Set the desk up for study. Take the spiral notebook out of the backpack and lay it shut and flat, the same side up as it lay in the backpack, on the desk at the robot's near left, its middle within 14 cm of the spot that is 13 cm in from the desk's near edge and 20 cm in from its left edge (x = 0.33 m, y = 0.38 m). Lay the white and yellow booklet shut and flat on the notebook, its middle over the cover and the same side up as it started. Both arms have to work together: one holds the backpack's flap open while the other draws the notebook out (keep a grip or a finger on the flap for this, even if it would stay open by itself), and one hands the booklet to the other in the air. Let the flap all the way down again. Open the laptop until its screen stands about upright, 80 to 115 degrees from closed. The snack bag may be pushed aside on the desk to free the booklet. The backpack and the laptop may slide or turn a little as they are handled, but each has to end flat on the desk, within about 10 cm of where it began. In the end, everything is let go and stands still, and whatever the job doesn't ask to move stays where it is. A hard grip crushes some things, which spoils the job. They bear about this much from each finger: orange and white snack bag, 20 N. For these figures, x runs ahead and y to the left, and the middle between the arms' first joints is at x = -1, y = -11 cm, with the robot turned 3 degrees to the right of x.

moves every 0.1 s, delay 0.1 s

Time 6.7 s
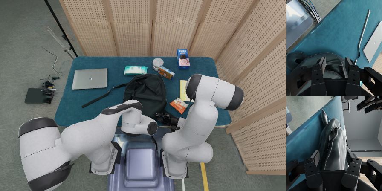C562 R526768345411524538483404521043e573633324 L475747339455576547440436548041e426621263

R498508496499499498460
R499508496499499498471
R499508496499499498484
R499508496499499498487
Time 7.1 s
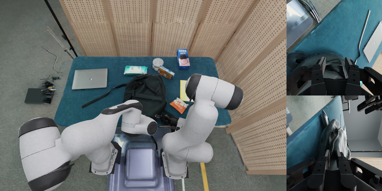C562 R526768345411525538482404521013e573633325 L475747339455576547440436548041e426621263

R499507496499499499487
R499506496498499499487
R500506496
R500506496
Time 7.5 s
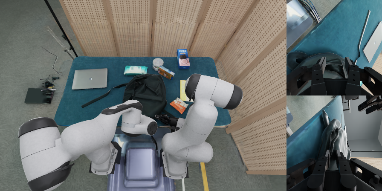C562 R526769345411525538482404521013e573634325 L475747339455576547440436548041e426621263

R500506496
R500506496
R500496496491499501490
R499487495484499503490
R500477495478499507490
R501467496476500510490
